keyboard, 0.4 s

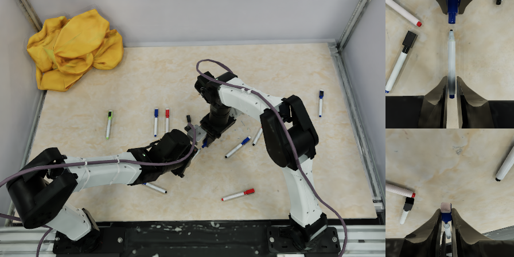R 22 924 464, -5 100 -7, 70 -1 -71, 11. L -46 920 393, 47 72 51, 74 0 -68, 8. Camera 975, -3 87 48, 100 3 0

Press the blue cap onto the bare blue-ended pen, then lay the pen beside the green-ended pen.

R> a8 s7 q1 x11 L> x8
